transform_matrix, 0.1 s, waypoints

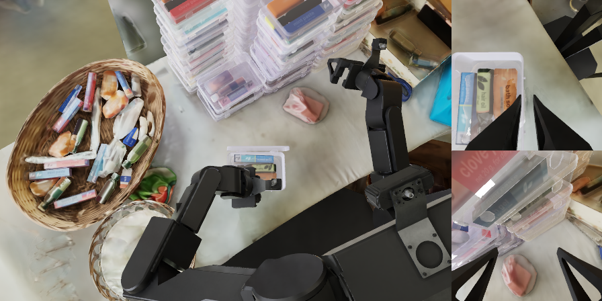R 444 -230 134, 78 -1 -63, -33 -86 -40, 99. L 246 120 26, -20 -42 -89, -91 42 0, 19. Camera 97 282 1243, 23 -11 -97, -42 -91 0
right matrix: 0.534 -0.327 0.780 0.444 -0.513 -0.858 -0.009 -0.230 0.672 -0.395 -0.626 0.134; gripper: 0.099
left matrix: -0.368 -0.909 -0.196 0.246 -0.806 0.417 -0.420 0.120 0.464 0.003 -0.886 0.026; gripper: 0.019

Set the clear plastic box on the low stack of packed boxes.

right matrix: 0.535 -0.328 0.779 0.444 -0.513 -0.858 -0.009 -0.230 0.671 -0.395 -0.627 0.133
left matrix: -0.360 -0.915 -0.181 0.249 -0.807 0.403 -0.431 0.120 0.468 -0.009 -0.884 0.028; gripper: 0.020
